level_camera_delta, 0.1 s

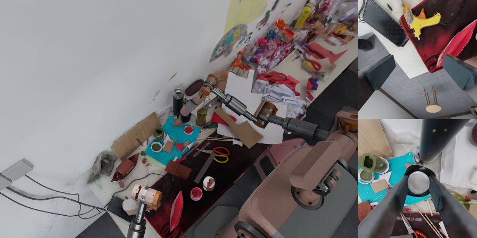R 40 1149 788, -28 93 24, 70 3 71, 32. L -153 1131 236, 0 100 0, 97 0 26, 78. Camera 1299, 0 84 54, 100 0 0

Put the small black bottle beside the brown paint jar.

R500484443504493506489 L500500500500500500501
